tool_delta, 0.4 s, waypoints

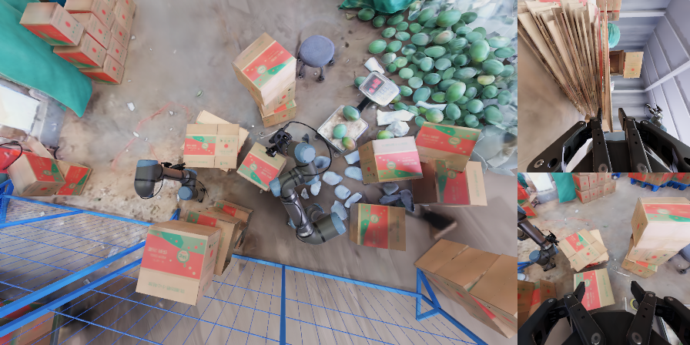R -44 941 308, -47 77 44, 68 0 73, 88. L -847 1465 306, 91 -1 42, 0 -100 -1, 35. Camera 1641, -12 98 15, 99 13 0

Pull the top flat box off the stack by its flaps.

R500500500500500500499 L500500500500499499465
